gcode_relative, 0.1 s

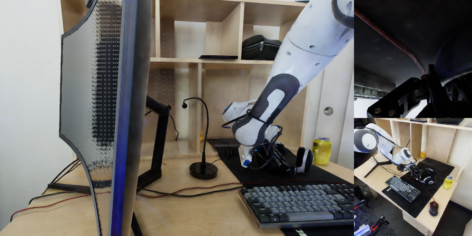R 654 -148 33, -21 -69 -69, 90 -41 14, 15. Camera 126 383 343, 97 -15 -17, -16 -99 0

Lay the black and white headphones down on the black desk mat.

G91 G1 X0.1 Y0.4 Z-0.1 A0.0 B0.0 C0.0 S44.6
